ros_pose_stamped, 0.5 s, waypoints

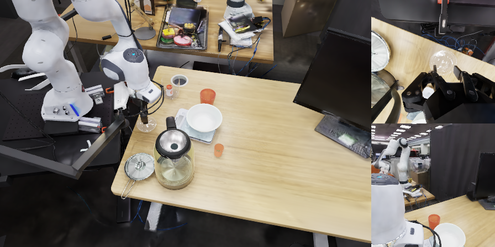R 305 -115 62, 0 0 -100, -3 100 0, 51. Camera 382 -863 974, 8 60 -79, 99 -13 1
pose: {position: {x: 0.3047, y: -0.1151, z: 0.0619}, orientation: {x: 0.016, y: -1.000, z: -0.001, w: 0.001}}
gripper: {position: 0.0515}

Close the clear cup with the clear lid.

pose: {position: {x: 0.3062, y: -0.1122, z: 0.0457}, orientation: {x: 0.015, y: -1.000, z: -0.001, w: -0.001}}
